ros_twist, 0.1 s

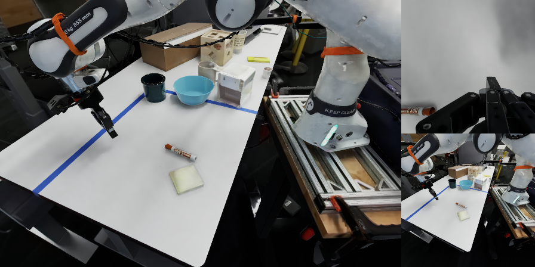R 672 -23 51, -34 20 -92, 58 -73 -37, 0. Camera 404 509 535, -3 -73 -68, -100 4 1

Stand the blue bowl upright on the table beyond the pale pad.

twist: {linear: {x: -0.179, y: -0.207, z: 0.058}, angular: {x: 0.05, y: -0.04, z: 0.01}}
gripper: {position: 0.000}
